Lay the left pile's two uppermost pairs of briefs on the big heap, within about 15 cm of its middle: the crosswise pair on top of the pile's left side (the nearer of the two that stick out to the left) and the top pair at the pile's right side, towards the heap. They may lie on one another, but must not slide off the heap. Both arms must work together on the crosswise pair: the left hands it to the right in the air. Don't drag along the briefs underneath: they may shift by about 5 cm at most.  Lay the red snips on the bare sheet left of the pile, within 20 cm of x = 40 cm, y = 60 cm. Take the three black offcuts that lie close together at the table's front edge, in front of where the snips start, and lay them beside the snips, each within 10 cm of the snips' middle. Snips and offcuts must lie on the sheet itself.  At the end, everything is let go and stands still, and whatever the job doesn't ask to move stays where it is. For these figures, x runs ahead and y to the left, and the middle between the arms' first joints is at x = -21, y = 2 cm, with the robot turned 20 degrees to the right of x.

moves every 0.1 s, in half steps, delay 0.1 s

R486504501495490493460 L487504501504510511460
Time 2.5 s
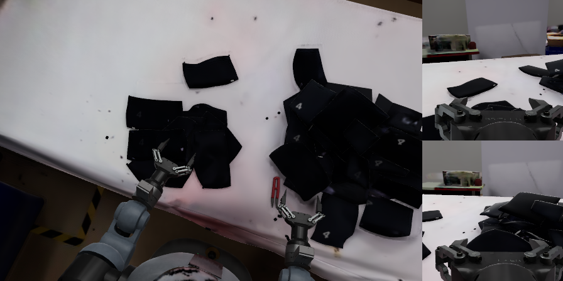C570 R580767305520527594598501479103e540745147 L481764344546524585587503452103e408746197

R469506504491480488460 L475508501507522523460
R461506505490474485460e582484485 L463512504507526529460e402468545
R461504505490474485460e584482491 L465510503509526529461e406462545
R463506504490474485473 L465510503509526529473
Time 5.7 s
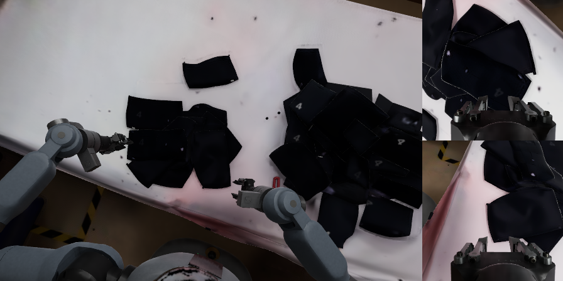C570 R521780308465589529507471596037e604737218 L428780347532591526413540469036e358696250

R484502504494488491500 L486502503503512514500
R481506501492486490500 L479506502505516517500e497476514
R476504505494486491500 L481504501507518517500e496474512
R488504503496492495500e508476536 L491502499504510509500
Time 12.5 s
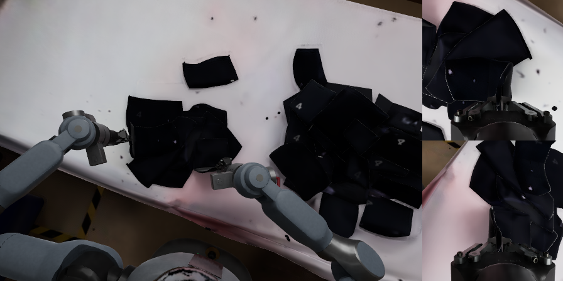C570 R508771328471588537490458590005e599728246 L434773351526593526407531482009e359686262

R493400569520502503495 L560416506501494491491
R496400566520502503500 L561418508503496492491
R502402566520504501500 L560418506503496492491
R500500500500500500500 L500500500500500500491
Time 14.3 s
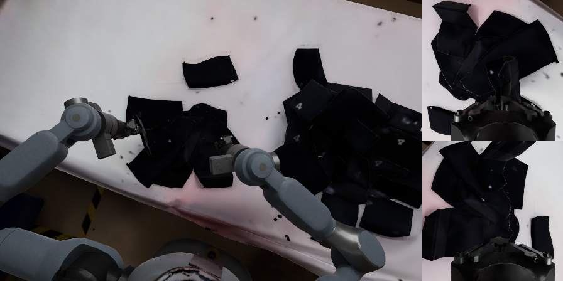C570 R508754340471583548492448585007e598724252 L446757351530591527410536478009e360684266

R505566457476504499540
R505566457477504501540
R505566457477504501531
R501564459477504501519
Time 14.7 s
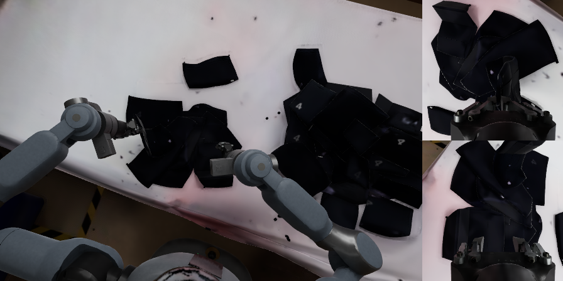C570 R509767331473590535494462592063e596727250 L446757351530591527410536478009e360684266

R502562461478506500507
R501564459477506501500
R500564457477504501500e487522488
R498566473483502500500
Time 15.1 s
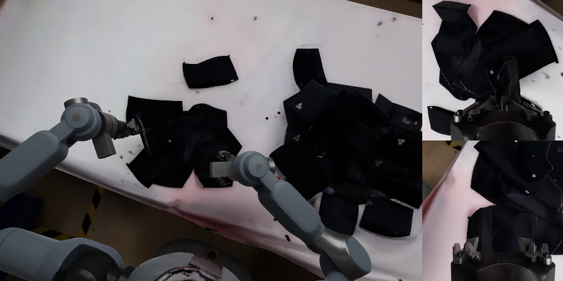C570 R510779324474594522497477597070e593734247 L446757351530591527410536478009e360684266

R490572480487502501500
R488570481489502500500e495506498
R493544488491500499500e504494505
R499534498
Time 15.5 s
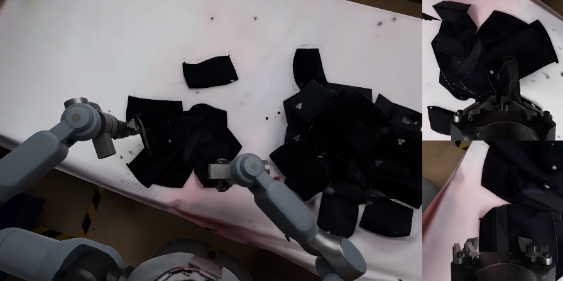C570 R508791320474595515498484599070e591736245 L446757351530591527410536478009e360684266

R494532507
R487536499
R491530499
R494524500e500498504
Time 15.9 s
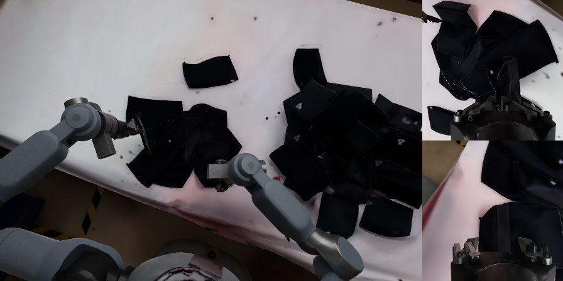C570 R507797322474595515498484599070e590737246 L446757351530591527410536478009e360684266

R494520500e502494506
R498518501
R497518499
R493518498
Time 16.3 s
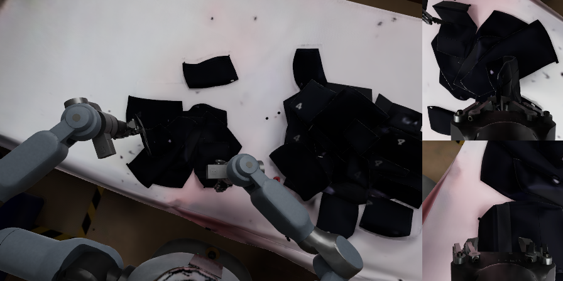C570 R506800322474595515499484599070e589737246 L446757351530591527410536478009e360684266

R492516497
R495510498
R497506497
R497504499
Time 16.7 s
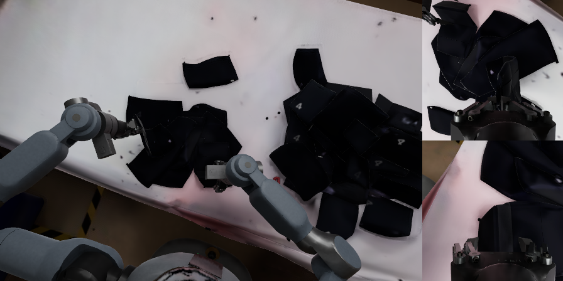C570 R506801322474595515498484599070e589738246 L446757351530591527410536478009e360684266

R497504497
R497504497
R497502499
hold
hold
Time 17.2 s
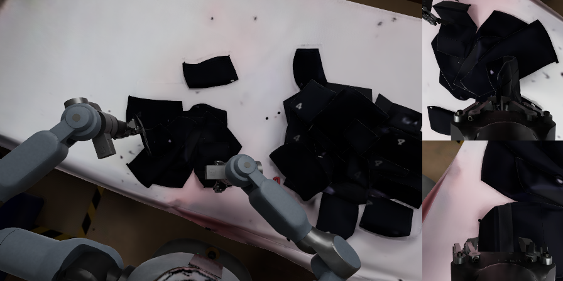C570 R505802322474596515498485599070e588738246 L446757351530591527410536478009e360684266

hold
R500500500500500500460
R500500500500500500460
R500500500500500500460
R500500500500500500460
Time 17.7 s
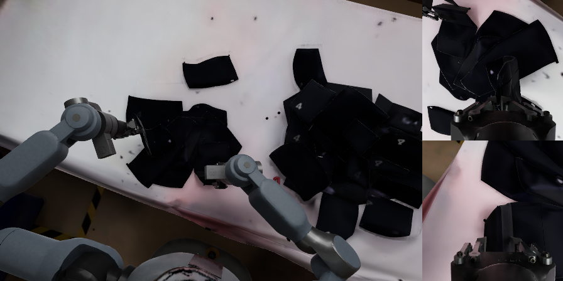C570 R505802322474596515498485599030e588738246 L446757351530591527410536478009e360684266

R500500500500500500470
R500500500500500500481
R501502497500500500483
R501502497500500500483
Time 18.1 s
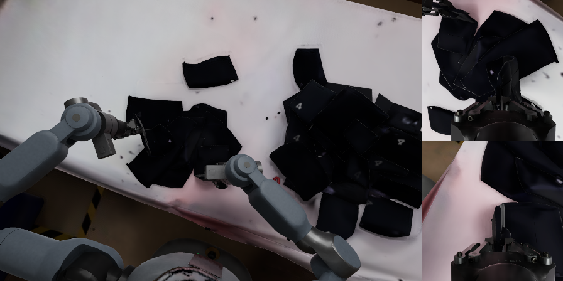C570 R505802322474595515498484599017e589738246 L446757351530591527410536478009e360684266

R501502497500500500484
R500472506506500500490 L509488501
R501442513515500500490 L516476502501498497491
R499422520520500501490 L519470503
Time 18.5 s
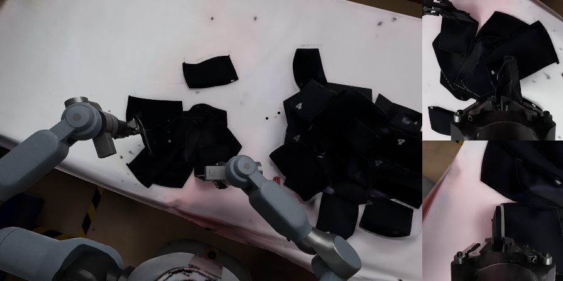C570 R505797323474595519498480598017e589737246 L447755351531591527410537477009e360684267

R500448515513500501490 L511484500
R496450517512500502490 L513482501500498500491
R500440522515500500490 L516476502499498498491
R496424527518498502490 L521470505501500497491
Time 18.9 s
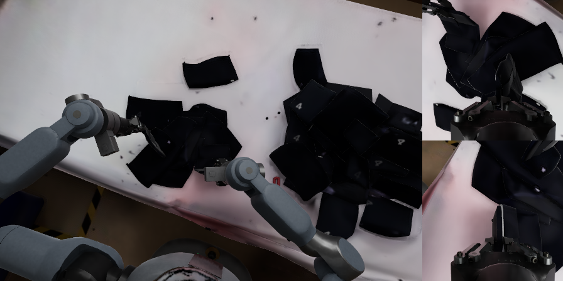C570 R506786327475592529498470595017e590737245 L451751352532591527411538476009e361683269

R492452514512498502490 L510484503
R496452523512500502490 L512484504501498497491
R495442532513500501490 L519480503
R495426543518500502490 L524474506501498497491
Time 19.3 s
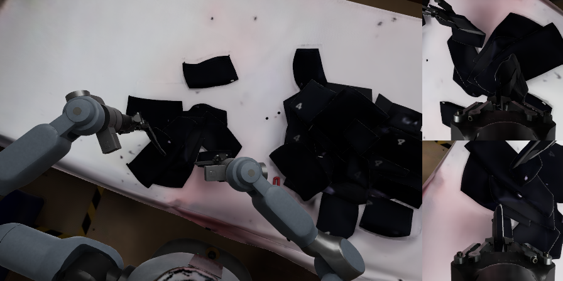C570 R505776331474590536497462592016e590736246 L454746352533590528412540475009e362681271

R495452526511500500490 L514484503
R498454527511500500490 L515486505
R496444534515500500490 L522484506499498498491
R499428546520500501490 L525478509
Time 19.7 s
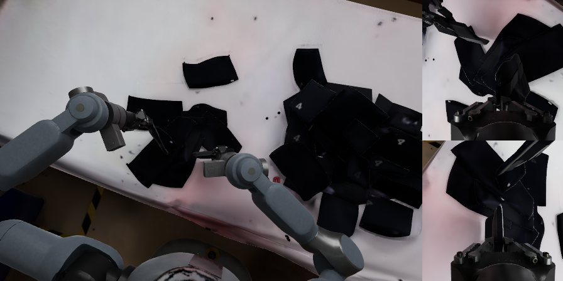C570 R505766337474586544497454589016e590735249 L458743353534590528412541475009e363678274

R496452529512498502490 L514488508
R503452529512498502490 L514488508499498498492
R508444536513500501490 L521484509
R511430545515500500490 L526480511501498497491
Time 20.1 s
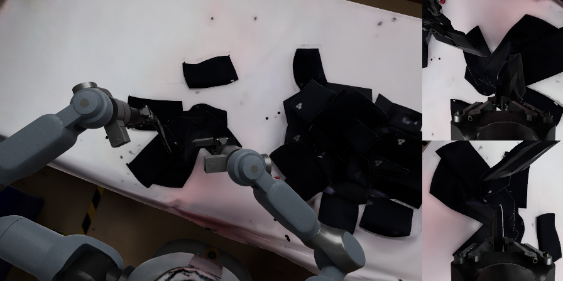C570 R505756343473582551497447585016e590732252 L462740355535590528413542473009e364675278

R505452528511500500490e508478516 L516486509
R511454528509500501490 L516488507
R521448532509500501490 L521484509501498497492
R528434543511502500490 L526480511
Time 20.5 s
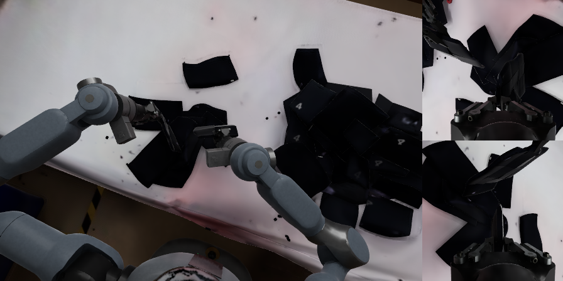C570 R507746349472578556496441581016e591728255 L467736357536589529414544473009e366672281

R519458527508502499490 L514488508
R518458525508500499490 L516486507499498498492
R523448532509498501490 L521484509499496496492
R528436538512500502490 L523480510
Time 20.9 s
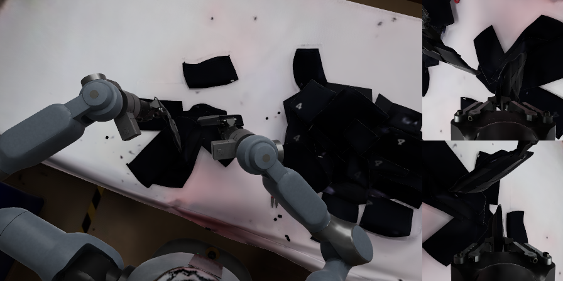C570 R511737355472575560496437577016e593724257 L471733358537588529415545472009e368669284

R522456528507502502490e516470509 L514488508
R515466522506502500490e516468509 L511490506501498497492
R520466522506502498490 L513490506
R514468518504500500490 L513490506
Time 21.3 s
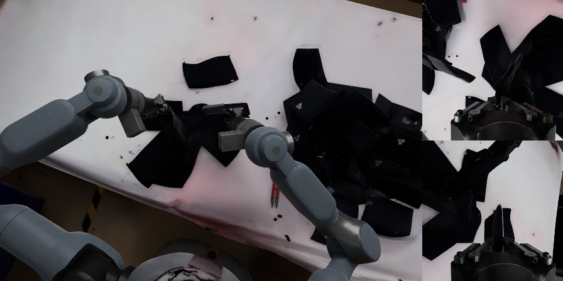C570 R514730360473572563496433575016e595719259 L474731359538588530416546471009e370667287

R513472516 L510492505
R511478513504500500490 L506494504
R511480511 L506494504
R508482510 L506494504
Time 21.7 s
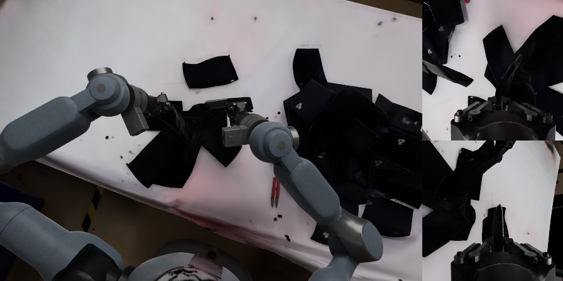C570 R516726362472571564496432573016e596717260 L476730360538588530416546471009e371666288

R509480512504502500490e512482502 L505496502499498498492
R506482510e512480502 L503496503
R507484508 L503496503
R504488505 L503498503
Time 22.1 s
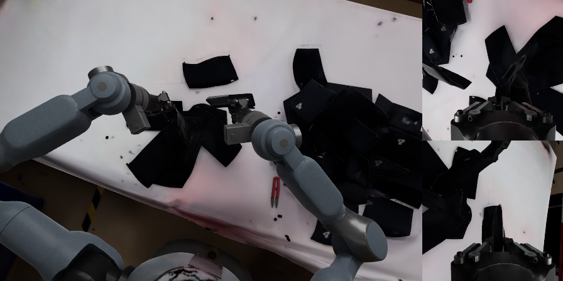C570 R517723364473570566496431572016e597715260 L477729360539587530417547471008e372665289

R503494503
R503496501
R503496501
R503496501
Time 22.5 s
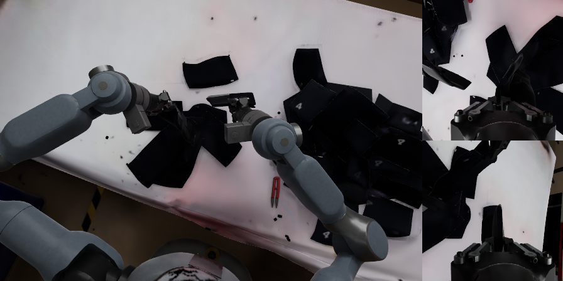C570 R518723364473570566496431572016e597714260 L477729360539587530417547471008e372665289

R501496502
hold
hold
hold
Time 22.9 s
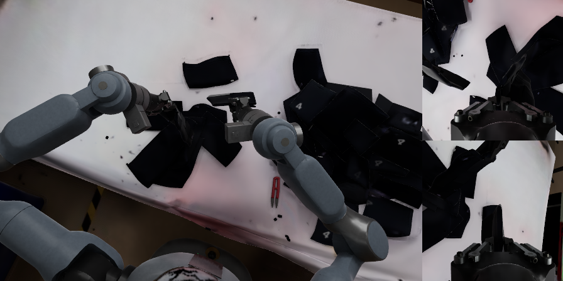C570 R518722364473570566497431572016e597714260 L477729360539587530417547471008e372665289

hold
hold
hold
R513500512502500499490e503500497
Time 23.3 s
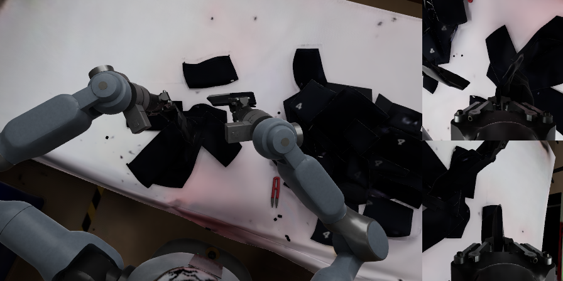C570 R518722364473570566497431572016e597714260 L477729360539587530417547470009e372665289

R554502545507506497490e512496491
R613504587513514495490e521492483
R672510615514520492490e528486478
R721512626515526490490e533482474
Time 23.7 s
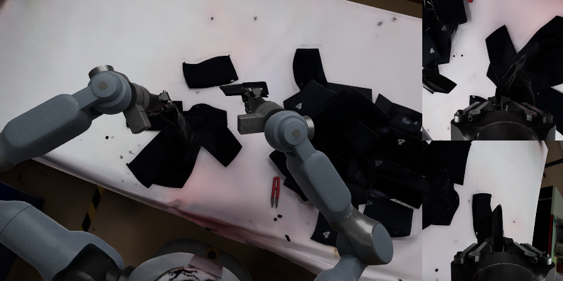C570 R537722379479565573498425566016e601712257 L477729360539587530417547470009e372665289

R761512619519528488490e537480468
R786510598520526490490e539478463
R797512568519526493490e538478461
R791508536519526493490e535478463
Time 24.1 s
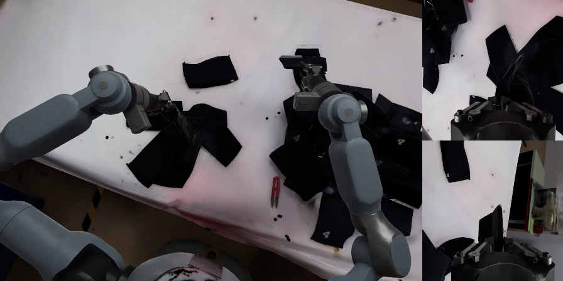C570 R591723400497553585502415553016e608709251 L477729360539587530417547470009e372665289

R767508507517524493490e531480464
R727504488514520497490e525482471
R672502480510514498490e519486477
R605500482506508498490e510492487
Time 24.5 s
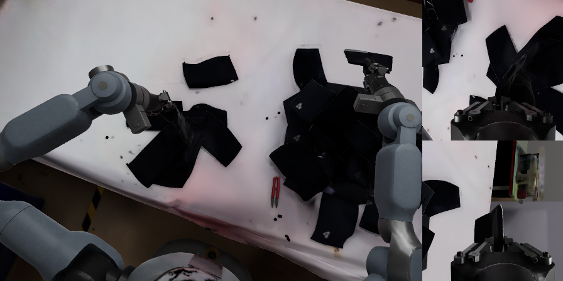C570 R636723400509543590505410543016e613705245 L477729360539587530417547470009e372665289

R544500491e504498494
R508498499
hold
hold
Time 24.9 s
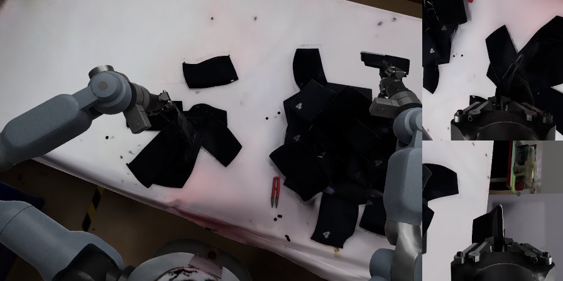C570 R641723399511543590505410542016e614704244 L477729360539587530417547470009e372665289

hold
hold
hold
hold
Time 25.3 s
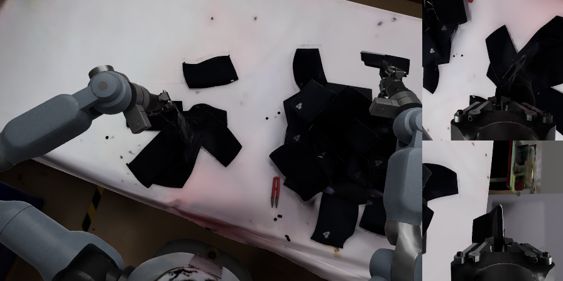C570 R641723399511543590505409542016e614704244 L477729360539587530417547470009e372665289

hold
hold
hold
hold
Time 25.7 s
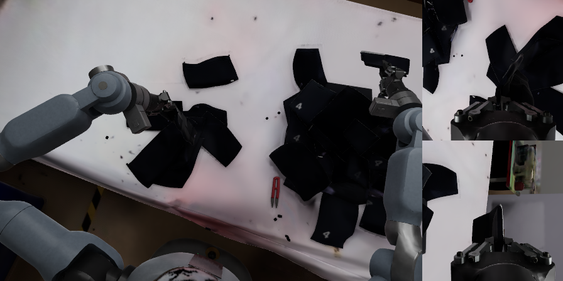C570 R641723399511542590505409542016e614704244 L477729360539587530417547470009e372665289

hold
hold
hold
hold
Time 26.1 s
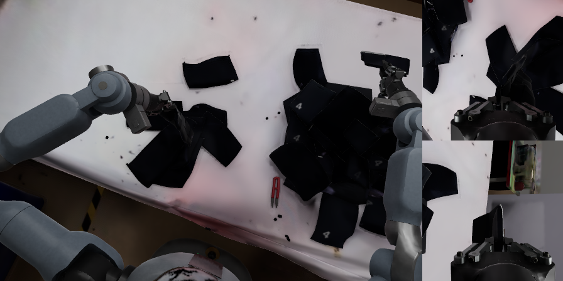C570 R641723399511542590505409542016e614705243 L477729360539587530417547470009e372665289

hold
R511554461490494491490e510514470
R530668368464478469490e530534407
R546758278439466455490e540540355
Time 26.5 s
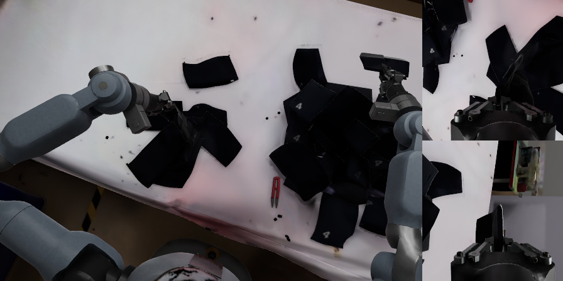C570 R644736388509550586492414551016e616706237 L477729360539587530417547470009e372665289

R526672348457478474490e523522405
R503594404475484486490e512508444
R486538458488488492490e504502473
R504528473492498497490
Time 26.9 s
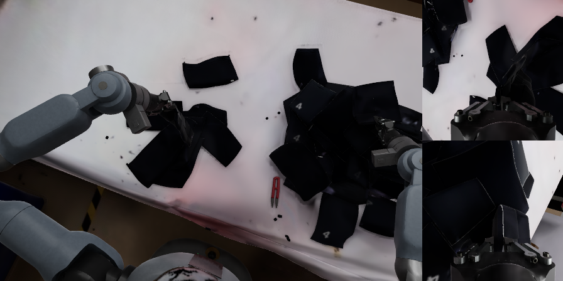C570 R649762363508567573473431567016e620710221 L477729360539587530417547470009e372665289

R495508498
R495508498
R495508498
R495508498
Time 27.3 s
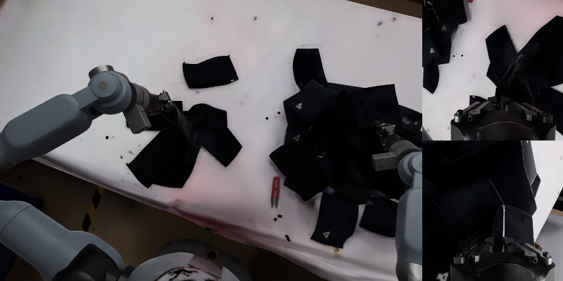C570 R649762363509567573472431567016e621710220 L477729360539587530417547470009e372665289

R495508498
R495508498
R495508498
R495506498
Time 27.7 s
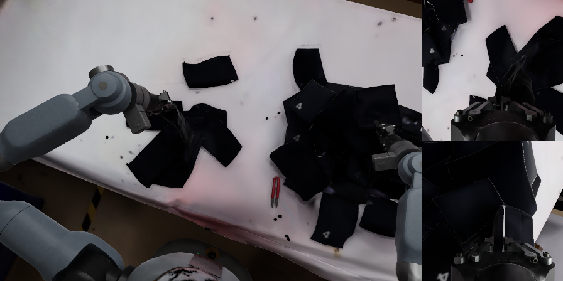C570 R649762362509568573472431567016e621710220 L477729360539587530417547470009e372665289

R496506500
R497504499
R497504499
R497504499
